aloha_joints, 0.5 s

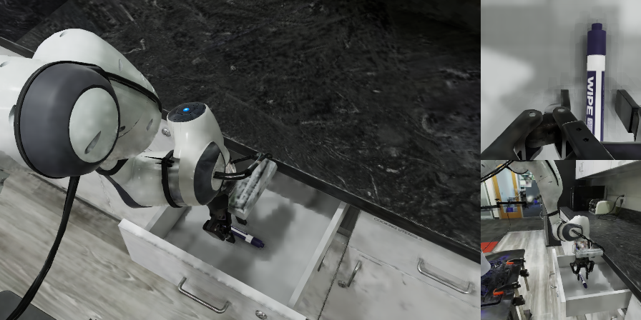R joints 21 48 -18 -118 -11 160 -71, 549 -19 -155, -1 -28 -96, -100 3 0, 46. Camera 96 -271 814, 52 28 -81, 47 -88 0
[0.365, 0.836, -0.313, -2.058, -0.194, 2.800, -1.238, 0.52]

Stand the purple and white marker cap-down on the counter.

[0.357, 0.827, -0.303, -2.065, -0.195, 2.800, -1.242, 0.52]
